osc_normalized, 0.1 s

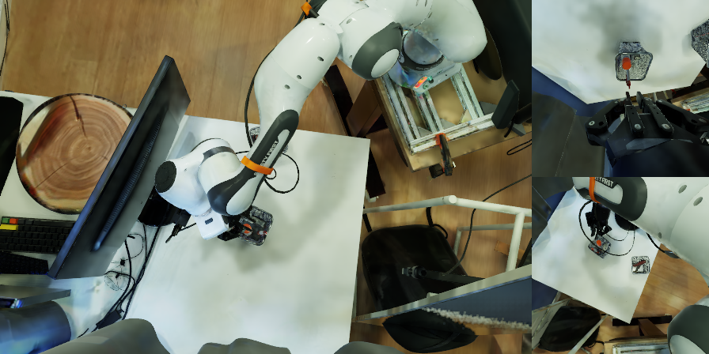R 609 302 210, -38 36 -85, -69 -72 0, 21. Camera 602 420 1529, -6 -17 -98, -94 33 0

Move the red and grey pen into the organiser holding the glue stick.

done
